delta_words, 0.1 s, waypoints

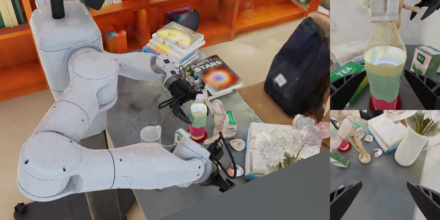R 143 883 637, 39 82 42, 73 -1 -68, 89. L 126 986 1003, 51 30 -80, -84 0 -54, 89. Camera 1090, 0 69 73, 100 0 0

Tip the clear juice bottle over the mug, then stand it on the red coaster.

R close 1 L left 9 up 5 away 13 tipaway 0 open 1
